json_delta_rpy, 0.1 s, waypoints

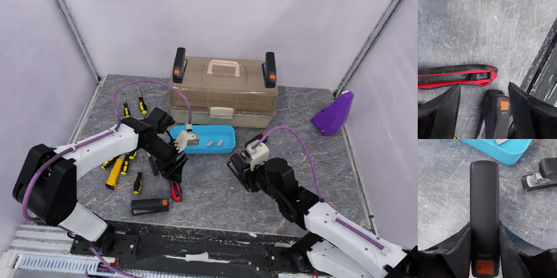R 240 -122 116, 70 52 -49, 60 -80 0, 29. L 222 102 103, -5 -59 -80, -82 -43 36, 53. Camera -127 -19 854, 55 3 -83, 7 -100 1

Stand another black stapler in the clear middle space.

{"right": {"position": {"x": 2.2, "y": -29.9, "z": 20.0}, "rotation": {"roll": 1.6, "pitch": -1.7, "yaw": -1.1}, "grip": 0.00}, "left": {"position": {"x": -10.7, "y": 9.2, "z": 2.0}, "rotation": {"roll": 5.7, "pitch": -1.5, "yaw": -3.0}, "grip": 0.61}}
